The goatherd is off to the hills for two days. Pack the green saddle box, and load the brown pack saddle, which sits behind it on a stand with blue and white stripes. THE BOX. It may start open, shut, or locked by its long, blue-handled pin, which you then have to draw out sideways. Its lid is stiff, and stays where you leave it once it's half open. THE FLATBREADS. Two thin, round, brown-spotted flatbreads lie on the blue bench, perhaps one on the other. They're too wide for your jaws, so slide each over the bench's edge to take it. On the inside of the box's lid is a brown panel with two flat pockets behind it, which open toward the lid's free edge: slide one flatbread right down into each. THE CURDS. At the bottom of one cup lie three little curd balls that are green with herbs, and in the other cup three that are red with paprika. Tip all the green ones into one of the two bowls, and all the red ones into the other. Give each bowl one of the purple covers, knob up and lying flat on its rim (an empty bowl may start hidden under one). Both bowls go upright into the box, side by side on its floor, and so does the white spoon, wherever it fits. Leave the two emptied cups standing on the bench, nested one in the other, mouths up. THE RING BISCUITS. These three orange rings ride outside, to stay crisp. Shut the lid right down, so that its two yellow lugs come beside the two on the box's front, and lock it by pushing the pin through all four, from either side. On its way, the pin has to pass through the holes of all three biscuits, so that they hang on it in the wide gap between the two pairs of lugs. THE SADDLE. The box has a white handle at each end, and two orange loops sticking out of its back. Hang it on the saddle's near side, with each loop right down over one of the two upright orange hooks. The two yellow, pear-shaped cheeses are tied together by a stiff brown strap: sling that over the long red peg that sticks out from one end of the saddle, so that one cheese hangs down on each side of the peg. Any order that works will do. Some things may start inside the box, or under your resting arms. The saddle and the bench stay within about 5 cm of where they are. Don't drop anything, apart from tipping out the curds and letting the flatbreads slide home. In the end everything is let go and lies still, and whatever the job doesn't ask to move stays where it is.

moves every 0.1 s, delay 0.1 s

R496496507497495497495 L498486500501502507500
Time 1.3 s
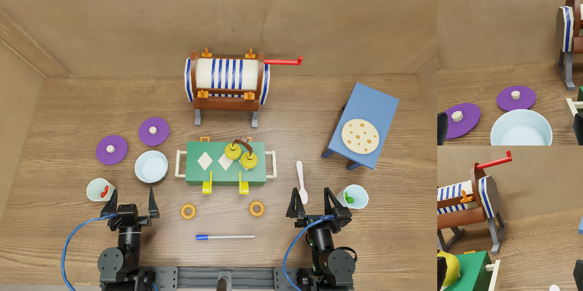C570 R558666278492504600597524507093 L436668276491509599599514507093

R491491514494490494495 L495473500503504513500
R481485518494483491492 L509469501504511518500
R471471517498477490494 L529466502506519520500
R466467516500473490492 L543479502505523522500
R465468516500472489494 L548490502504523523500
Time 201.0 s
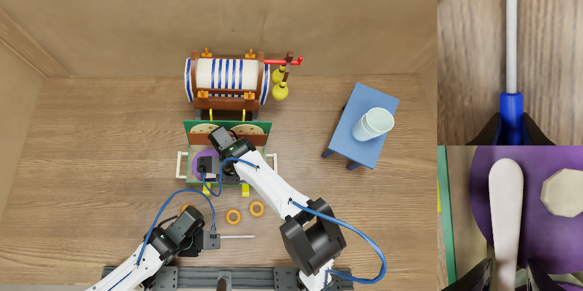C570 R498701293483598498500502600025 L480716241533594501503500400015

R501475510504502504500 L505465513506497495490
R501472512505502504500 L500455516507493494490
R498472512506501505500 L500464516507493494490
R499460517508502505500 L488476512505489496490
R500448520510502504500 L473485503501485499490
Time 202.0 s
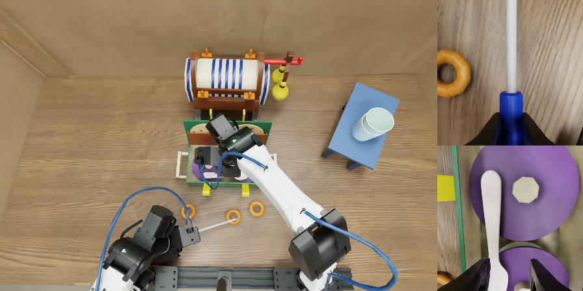C570 R498685298483598506501494600029 L465701243532594513532502405015

R500450531519502497505 L469481505505487499490
R499453531519502497500 L471480506506489499490
R501456531518502496506 L473480507507490499490
R503460531518502495506 L473480506506490499490
R502461533518502495500 L472481506506490499490
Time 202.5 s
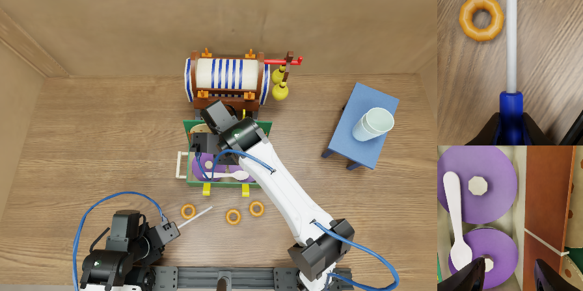C570 R498668308488596526502474597038 L451697242526595519555502416015

R504463533518502493500 L472480509505490499490
R504463534518502492500 L472480511504489499490
R504471528515502493500 L479483510503492499490
R506489525511502494505 L478483516503489499490
R509506522508502493505 L474481522504485500490
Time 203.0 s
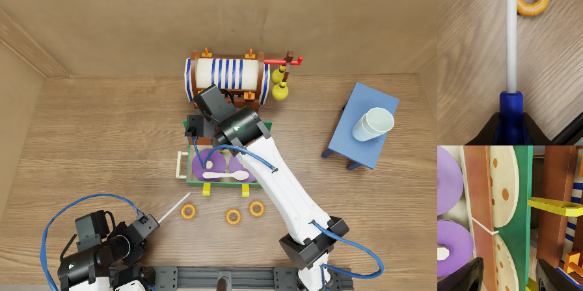C570 R498656318495589544503456590040 L440692244522595523571501430015

R507509518505501494500 L476480528504482500490
R508509510502500494500 L480482530505483500490
R506504507502500496500 L484484527503484500490
R505502506 L489488518502488500490
R505501506 L491490517502489500490
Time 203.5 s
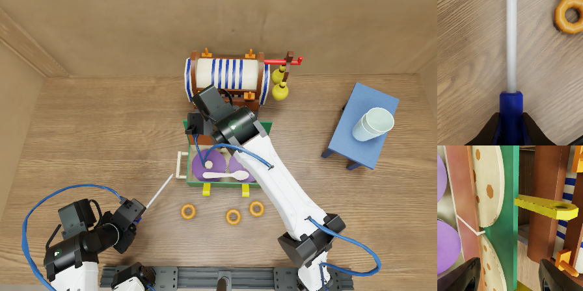C570 R499658322499588548502452588043 L432687253518594528583500444015

R505499506 L492491517503490501490
R504499504 L492491518503490501490
R503500503 L493491516502491501490
R502500502 L494491515502492501490
R502500502 L493491515503493501490
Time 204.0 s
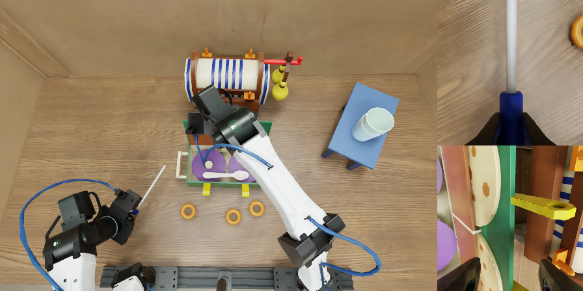C570 R499658323500587550500450587043 L431687257516595528589499454015

R502500501 L493492514503493502490
L494491514503493502490
L495490512503495502490
L495491509504496502490
L496491508504498502490
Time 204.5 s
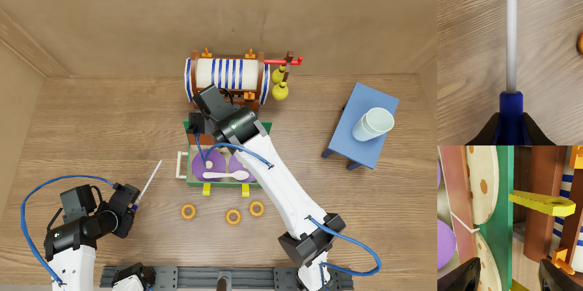C570 R500658323500587550500450587043 L430687260514595527592497460015

L496491507504499502490
L497491507504499502490
L497492507504499502490
L497493505503499501490
L498495503
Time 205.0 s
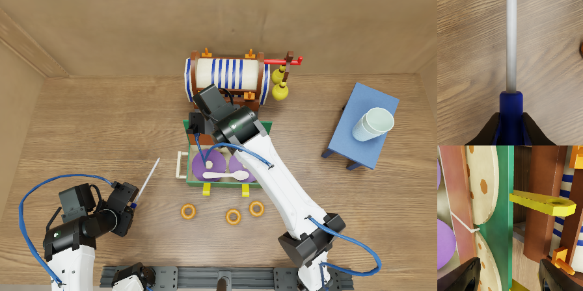C570 R500658323500587550500450587043 L429686262513595529592499462015

L499496502
hold
hold
hold
hold
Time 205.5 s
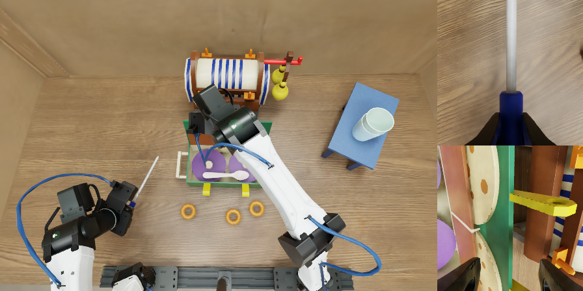C570 R500658323500587550500450587043 L429685262513594530592500462015

hold
R500504502500500501500
R501510503500500502500
R502513503
R502509502
R500502501
R499499500
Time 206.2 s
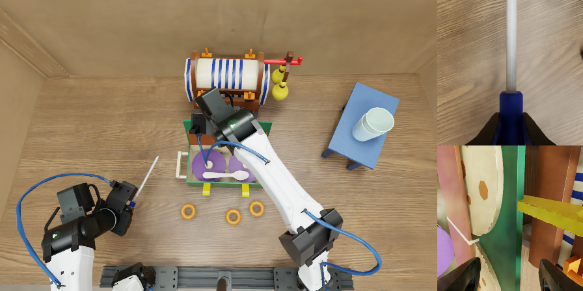C570 R501665325501587549501451587043 L429685262512594530592500462015

R499500499
R498498500500498501500
R498498500
R498499501
R498499501
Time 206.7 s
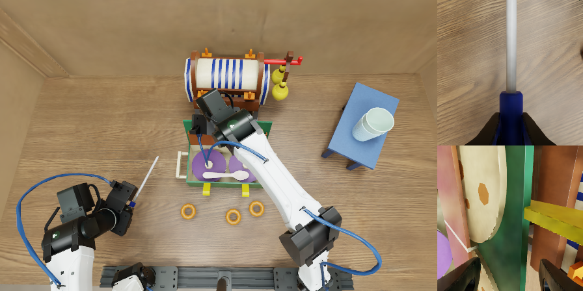C570 R501667326501587549501450587043 L429685262512594530592500462015

hold
R499499499
R498499498
R498499498
R498498499
R499498499
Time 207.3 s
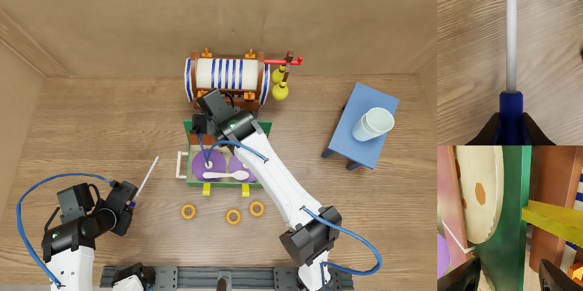C570 R501668326501587550501450587043 L429685262512594530592500462015

R499498499
R499498500
R500498500
R500497500
R500497500
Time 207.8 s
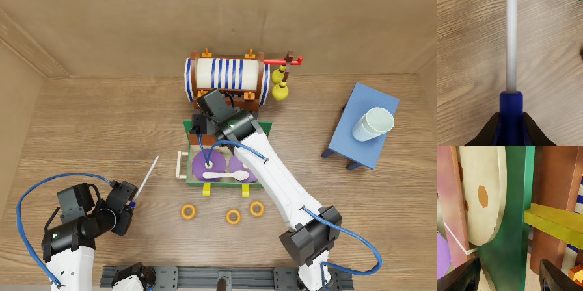C570 R500668326500587549500451587043 L429685262513594530592500462015

R500497500
R500498493502500501489
R499498488504500501489
R500497484504500500494
R499492485505501500500
R498492485504501500500
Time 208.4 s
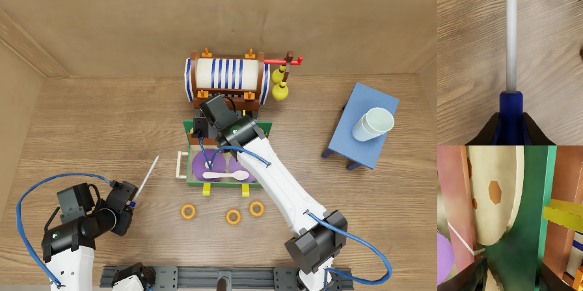C570 R501669324499586551501449586033 L429685262513594530592500462015

R497494486504501500500
R497495486504501500500
R497496486504501500500
R497496487504501499500
R497496490
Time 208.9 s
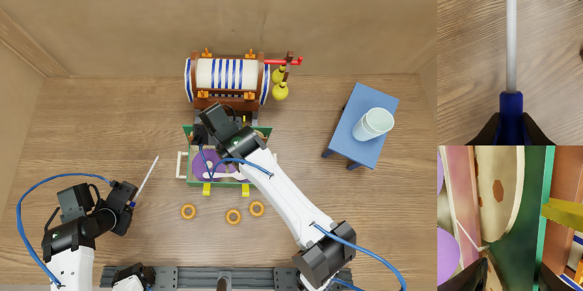C570 R501669320499584555500445584033 L429685262513594530592500462015

R497496493
R497496495
R497496495
R497496495
R497497495
R497497496
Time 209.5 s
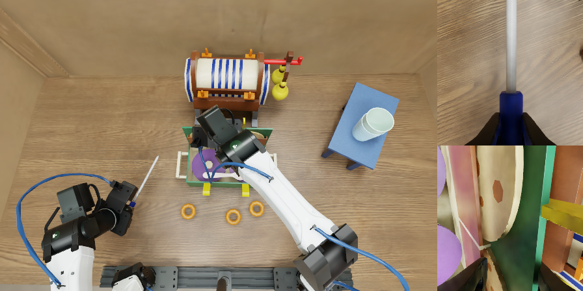C570 R501668319500583556500444583033 L429685262513594530592500462015

R498498497
R499498499
hold
hold
hold
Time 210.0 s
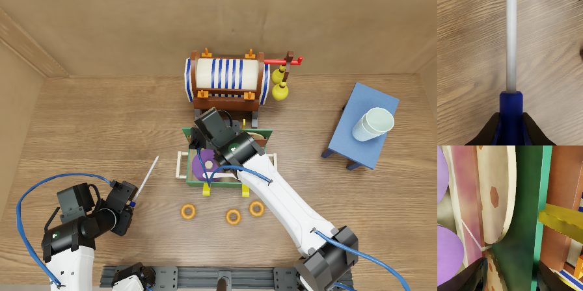C570 R500668318500583556500444583033 L429685262513594530592500462015

R501503486503500500492
R502507472505499499492
R503510465505499498500
R503516465508500498494
R503519466512501498494
R505516474509501497500
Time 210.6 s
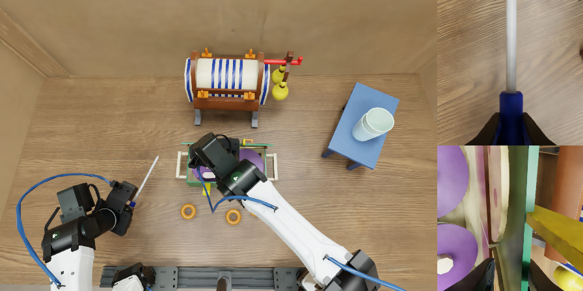C570 R499670307497576565500434576022 L429685262513594530592500462015

R506520476510502497495
R505522478515503498495
R507519481511503497500
R508524483512503495500
R508526486516504497500
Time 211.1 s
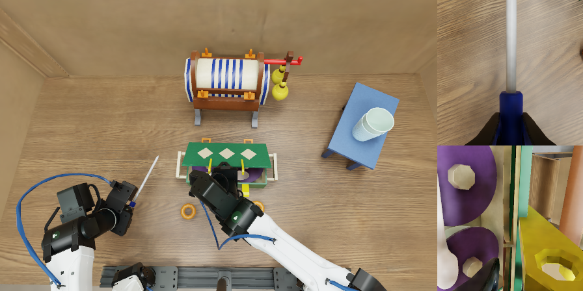C570 R498678295496564577499423564016 L429685262513594530592500462015

R509521488512504496500
R512528490509504493500
R509530494511504495500
R508530494508504494500
R511535495506504490500
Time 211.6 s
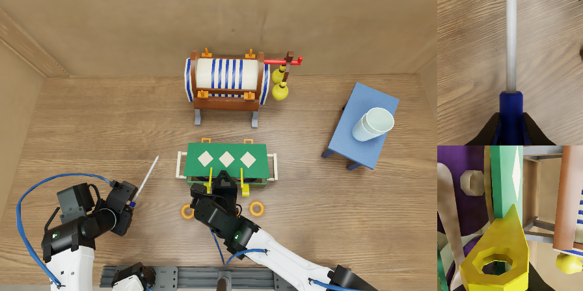C570 R498686290495548587502413549016 L429685262513594530592500462015

R509532498508503492500
R507520495507503494500
R507509492504503494500
R504500492503502497500
R504500492503503498500
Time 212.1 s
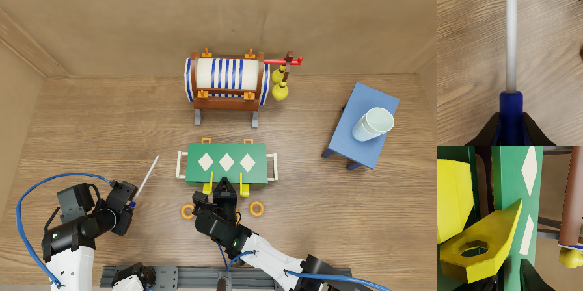C570 R499693287497541591501409541016 L429685262513594530592500462015

R505499492502503498500
R506497492502503499500
R506495494502503500500
R505496494501503500500
R505498494501503499500
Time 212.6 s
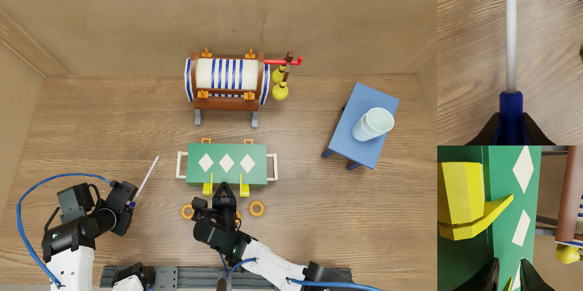C570 R499692283497540592500408540016 L429685262513594530592500462015

R504497494
R503497497
R503498499
R503499501
R503499502
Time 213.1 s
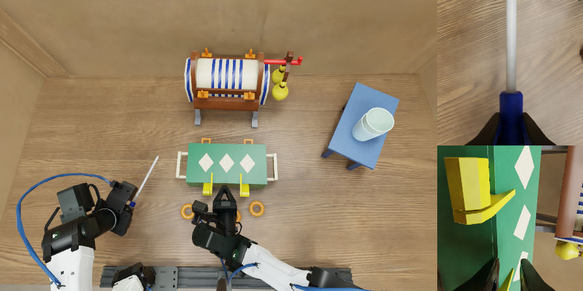C570 R499691281498540592500408540016 L429685262513594530592500462015

R503499502
R503499502
R502499502
R501500502
hold
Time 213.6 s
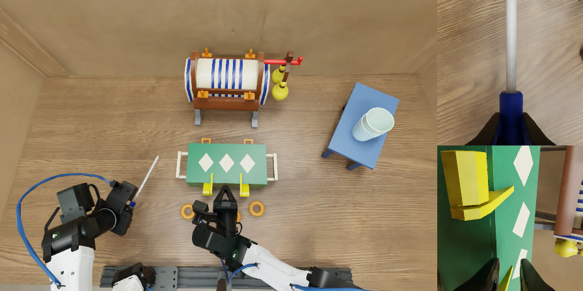C570 R500691281499539592500408539016 L429685262513594530592500462015

hold
hold
R504493499496498496508 L498498505500507500490
R508485497493495492508 L497496510499513499490
R507477494491491491510 L499495516498521498490
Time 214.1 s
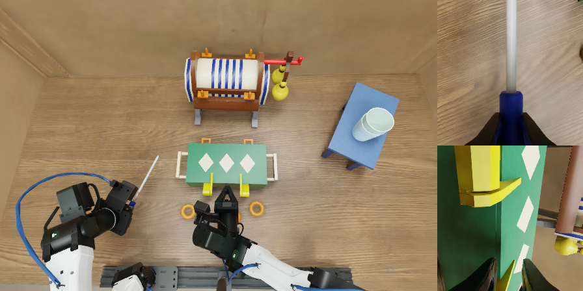C570 R503691280502542591494409542021 L429684263514594530592500460015

R503474493489489491506 L501496517498525498490
R503482490487487488508 L503496517499528498490
R503488488485486486506 L504497517499529498490
R503493488485485486508 L504500516499529497490
R502495488484485486505 L504502514500529497490
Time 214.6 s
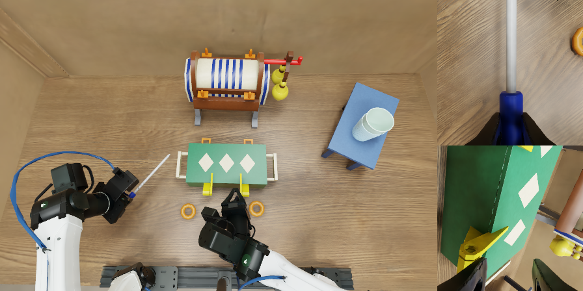C570 R509684275503555584472420553035 L428681270524595521577494436015

R503499487484485485508 L506505511500530497490
R503501487484484485506 L506507510500530497490
R503507487484485485508 L505511509499530497490
R503511487483485484505 L504513507499530497490
R504515486483485484508 L504516505499529497490
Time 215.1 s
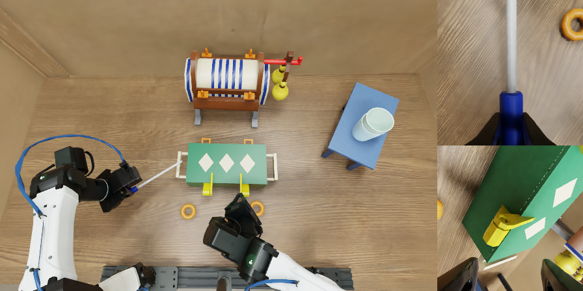C570 R515684270507569572447442561048 L428683274533594508552489415015

R505518486482485483506 L505518504499529497490
R507523485481485482508 L505520503498529497490
R507526485481485481506 L504521502498530497490
R508527485481485482508 L504521501498529497490
R508527485481485482506 L504519500498527498490
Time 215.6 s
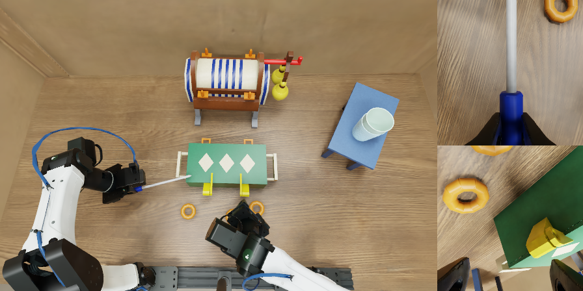C570 R520691265515580558427469561060 L428689277538592495522485403015

R505520488485489487500 L504514498498520499490
R505519489486490489505 L508510498499514499490
R506518490487491491505 L511508498499510500490
R507518490487492490500 L513508498498508500490
R508518489488493490500 L512509497498506500490
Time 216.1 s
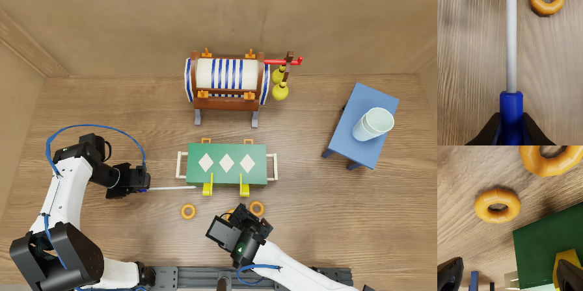C570 R523697262523584549418490556069 L431692277537592487503485401015

R507516491490494493500 L508509497498504500490
R504514494492495496500 L505508495497503500490
R503514497493495497500 L504508494497502500490
R503516498493495497500 L503508495497502500490
R503517498494495497500 L503508494497502500490
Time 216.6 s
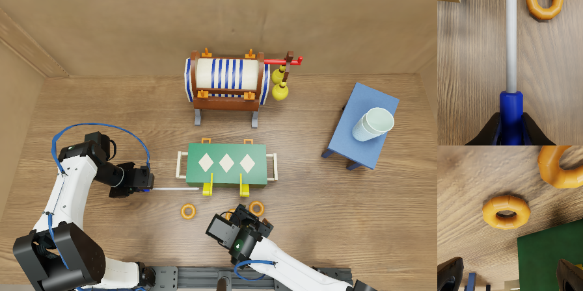C570 R523699262525585546415496553069 L433692278537592487500486401015

R504517497494495497500 L503508494497502500490
R505515496494496497500 L503508494497502499490
R505513495493497497500 L502507495497501499490
R505511494494497497500 L501505497
R504511493494498497500 L500502498
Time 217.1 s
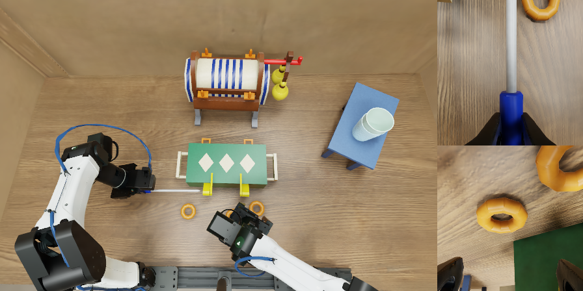C570 R523701263524585546414496551069 L434694277537591484499483401015

R504511493494498497500
R503510493494498498500
R503508494495498498500
R502505496497499499500
R501503498
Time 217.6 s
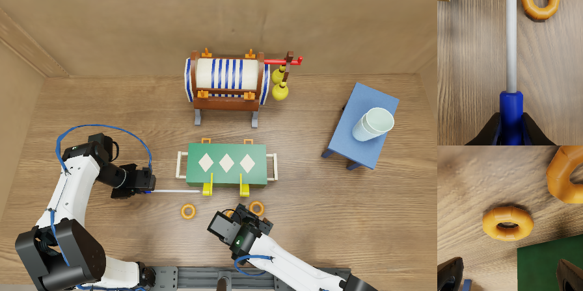C570 R524703262525587543413500550069 L434694277537591484498483401015

R501502499
hold
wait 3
R504511506 L503500500500500501490
R508520510500500499500 L505500499
R512523509498499497500 L506500499
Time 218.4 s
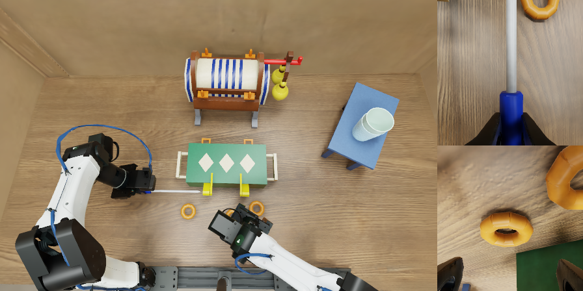C570 R524705263524587543414499550069 L434695276537591484498483401015

R509515504498498497500 L504499500500500501490
R505511505499498498500 L505497501
R502511506 L505497501
R503512506 L506497501
R503510504500498499500 L505497501
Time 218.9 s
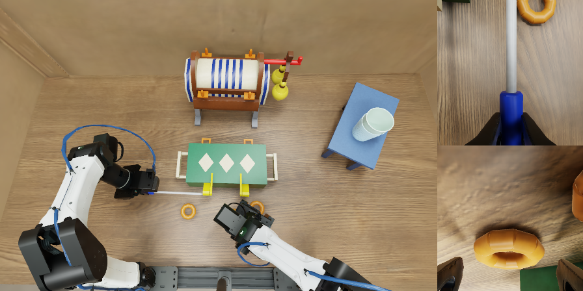C570 R527712266525587542414501550069 L436695276537591482495483402015

R503508504 L506496501
R502506503 L506496501
R502503502 L509495501
L512495502
L514494502
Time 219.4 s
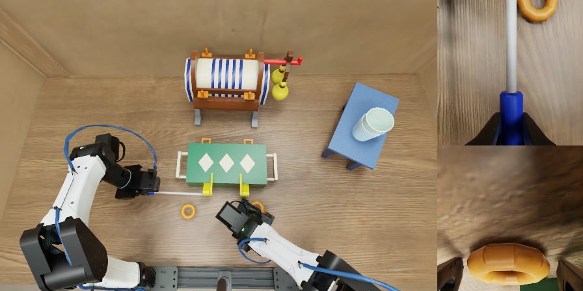C570 R528715268525587542413501549069 L436696276535592481496482402015

L514493502502498498490
L508492503503497498490
L505492503503497499490
L504492504503497499490
L504492504503497499490
L504492504503497499490
L504492503503497499490
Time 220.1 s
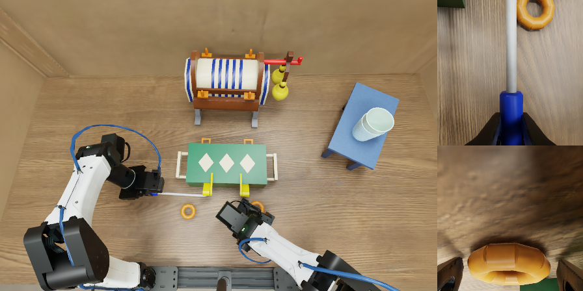C570 R528715268525587542413501549069 L439697275535592480495480402015

L504493503503497499490
L504494504502498498490
L504496503502498497490
L503497504501498497490
L504497503501498497490
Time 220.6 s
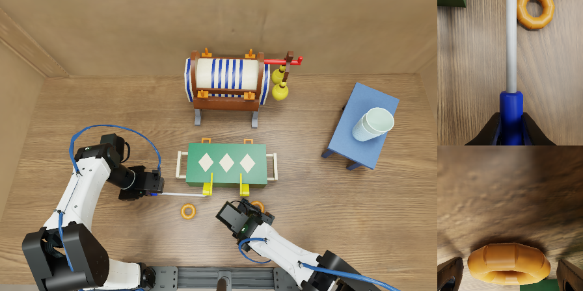C570 R528715268525587542413501549069 L439695275533592481496482402015

L504497504501498497490
L503497504501499497490
L502497503
L500498503
L499499503
L499499503
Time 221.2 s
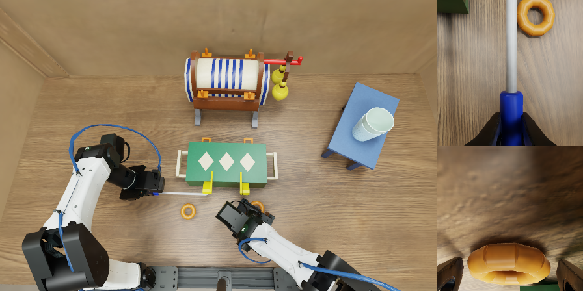C570 R528715268525587542413501549069 L440695275536591482496482402015

L499499503
L499499503
hold
hold
hold
